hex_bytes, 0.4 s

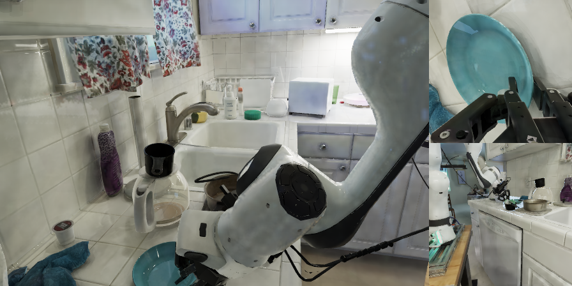R -76 438 406, -49 79 36, 58 61 -54, 18. Camera 464, -2 35 94, 100 5 0

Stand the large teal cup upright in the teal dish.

8157F76FC800800800C8F
